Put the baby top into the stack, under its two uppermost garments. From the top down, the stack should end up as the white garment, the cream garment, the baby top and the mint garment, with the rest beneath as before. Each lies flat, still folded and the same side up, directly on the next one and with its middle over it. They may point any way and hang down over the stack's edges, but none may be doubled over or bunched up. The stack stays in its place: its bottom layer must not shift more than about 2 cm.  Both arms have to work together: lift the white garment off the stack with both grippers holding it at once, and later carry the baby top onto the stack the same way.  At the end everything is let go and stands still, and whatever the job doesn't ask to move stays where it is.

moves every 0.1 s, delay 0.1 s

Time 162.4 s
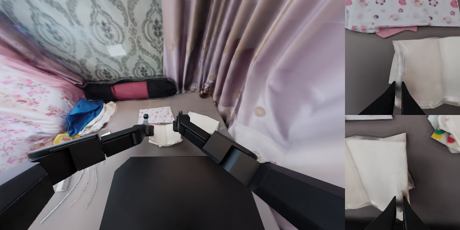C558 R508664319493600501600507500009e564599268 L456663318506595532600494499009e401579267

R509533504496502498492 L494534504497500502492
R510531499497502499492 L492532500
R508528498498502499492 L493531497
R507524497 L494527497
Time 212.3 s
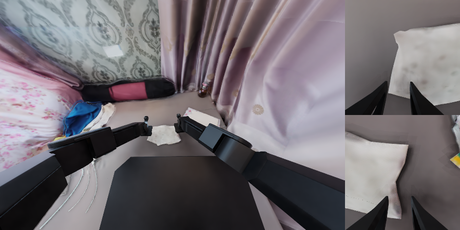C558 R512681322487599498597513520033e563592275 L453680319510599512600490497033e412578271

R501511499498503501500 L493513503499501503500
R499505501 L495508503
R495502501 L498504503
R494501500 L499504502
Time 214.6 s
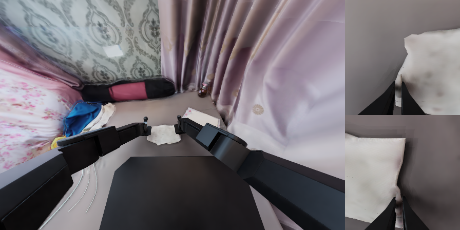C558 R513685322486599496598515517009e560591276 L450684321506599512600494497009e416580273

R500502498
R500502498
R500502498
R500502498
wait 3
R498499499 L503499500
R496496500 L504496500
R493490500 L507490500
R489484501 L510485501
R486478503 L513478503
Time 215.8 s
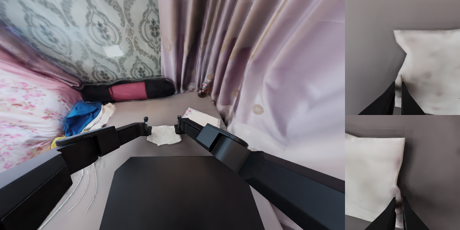C558 R513683321487599495598513515009e561592275 L450682320505599511600495498009e415579273

R485473504 L514474504
R486464505502499502492 L513465504
R488457505502499503492 L510459503
R494452506508500503492 L513453506507503497492
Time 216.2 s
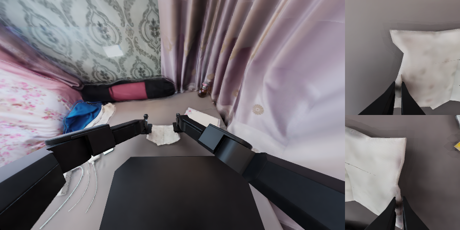C558 R509672320487599493598514515009e565593274 L453672320506599510600494498009e410575273

R503450508512502502492 L509451507511502498492
R516456508514504501492 L519457511514504497492
R526460514517507500492 L530462520516506496492
R537475515512509498492 L541477527512507496492
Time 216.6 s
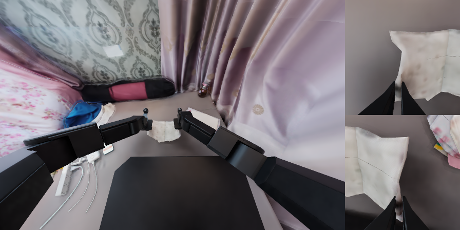C558 R513656321487599507598512513009e575593270 L458655323508597525600494492009e405571273

R543487516507510497492 L550490531508509496492
R549494519504511495492 L556497536507509496492
R551497517503511494492 L546502538506507498492
R548499516502511494492 L534504537505506500492
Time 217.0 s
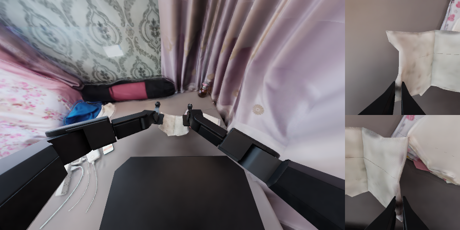C558 R529652326494598518600506501009e585592267 L480649333520592533596487477009e414572280

R543498515502510495492 L530503537505505500492
R531499512501507497492 L520502531504502500492
R524499511501506497492 L512502524503500501492
R514499508500504498492 L500501518503499502492
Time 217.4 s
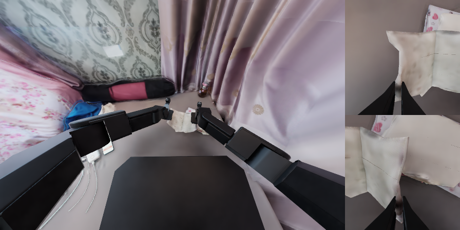C558 R542651330501598520600501490009e591591266 L494650342526590534593485468009e426573287

R508499506 L495500514502498502492
R507499506 L494498512
R507500506 L495497512
R507500506 L496497511
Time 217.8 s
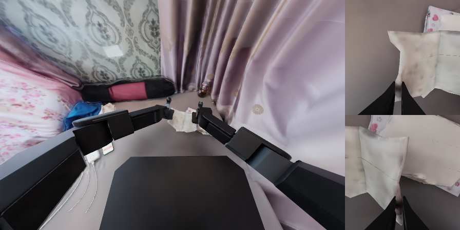C558 R543651330501598520599501489009e591591266 L495651343525590534593486467009e428572288

R507499506 L496497511
R505499505 L497498509
R503500503 L499498506
L500499503
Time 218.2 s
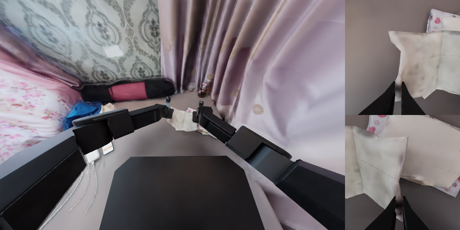C558 R545651331502598520599500488009e591590267 L494651345524590535594487468009e428572288

L500499502
hold
hold
B503498494
B506495488
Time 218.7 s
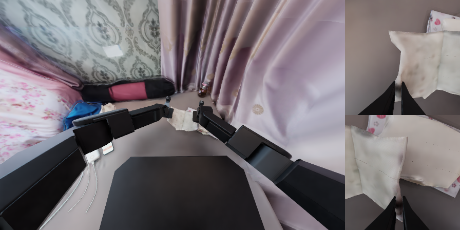C558 R545650332503598520599500488009e591590267 L494650346524590536594487468009e428572288

B509491483
B511489481
B512487480
B513487480
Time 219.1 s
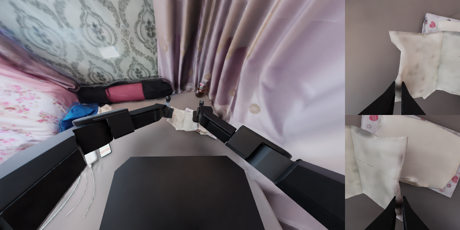C557 R545652336503598520599500487009e591591271 L494652350524590536594487468009e428573293

B513487480
B513487481
B513487481
B513487481
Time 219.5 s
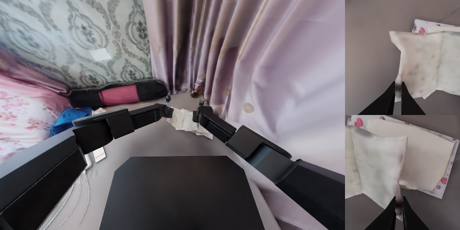C559 R544656330503598520599500487009e589595265 L493655345525590536594487468009e426577288

B513487481
B513487481
B513487481
B513487480
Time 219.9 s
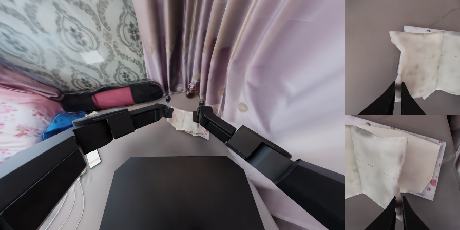C558 R545650332503598520599500486009e590590266 L495650347525590536593487467009e428572290

B514487480
B514487480
B514487481
B513487481
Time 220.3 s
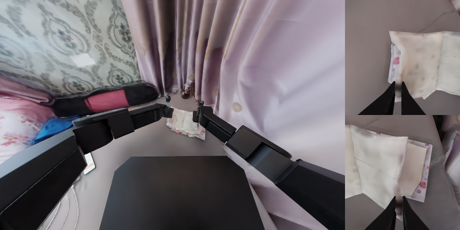C558 R544653332503598520599500487009e590592267 L493652346524590536594487468009e427574289

B510490486
B507493492
B504496496
hold
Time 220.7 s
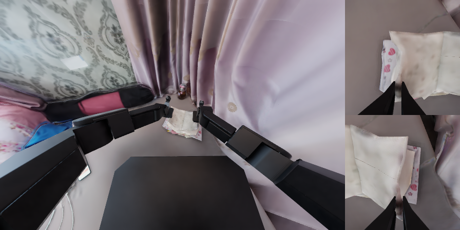C558 R544654333503598520599500486009e589594268 L493654348525590536594487467009e426576291

L501502499
hold
hold
R501509500498500501492 L500510500497501501492
R502516501495499502492 L499518501495502502492
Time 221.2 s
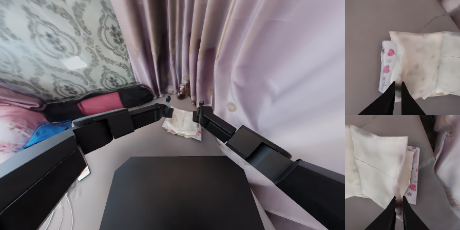C558 R544655333503598520599500487009e589594268 L493654348525590536594487467009e427576291

R503522501492501502492 L497524502492501503492
R503522502491501501492 L494526503491500504492
R498524502489501502492 L491529504490499505492
R496527500487501503492 L490532502488499506492
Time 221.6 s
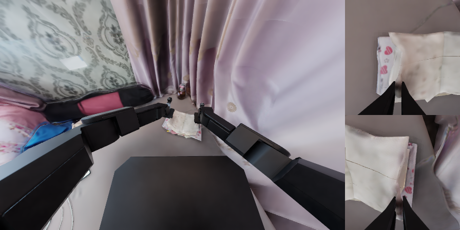C558 R547663333502600510599499488009e588593270 L494661349524594526593486465009e433576293

R498527499492501502492 L489532501492499504492
R501526499496501501492 L488530501496499503492
R498522497 L487528498497499502492
R496519497 L489527496498498502492
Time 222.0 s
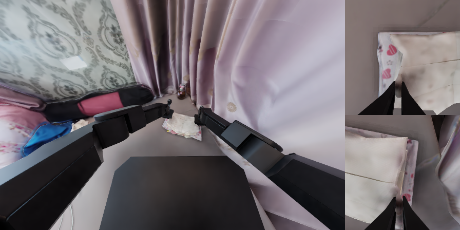C558 R550673333502600501599499487009e584593273 L491670351521596519593487465009e442576295

R494516497 L491524495498498501492
R495516497 L490523494498499501492
R494510497 L489517495498498502492
R493505497 L490512494498498502492
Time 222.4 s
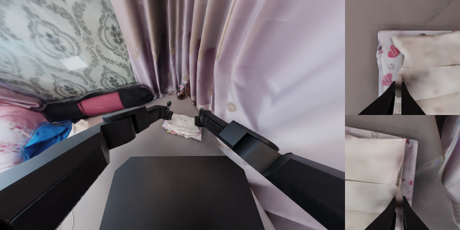C558 R551678333501600501599499487009e582593274 L491676352521596519593486466009e447578295

R493502498500500501516 L492509494498499501516
R493502499500500501516 L492508494498499501516
R493502499500500501513 L492508494498499502513
R493502499 L494507493
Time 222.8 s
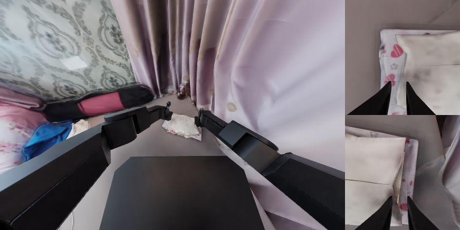C558 R551678333501600500599499487022e581593274 L490677352520596519593487467022e448578295

R494501499 L496506495
R496501499 L498504496
R498501499 L498504497
R498501499 L499504497
